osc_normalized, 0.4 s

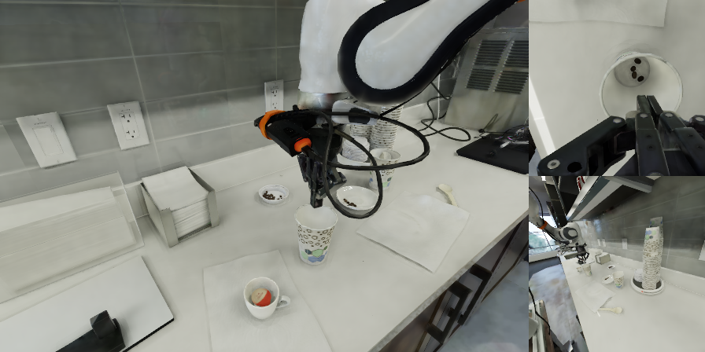R 491 193 153, 0 0 -100, 95 -33 0, 5. Camera 231 544 447, 67 -56 -48, -66 -75 -3

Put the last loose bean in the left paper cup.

[0.001, -0.004, -0.201, 0.000, 0.000, 0.000, 0.99]
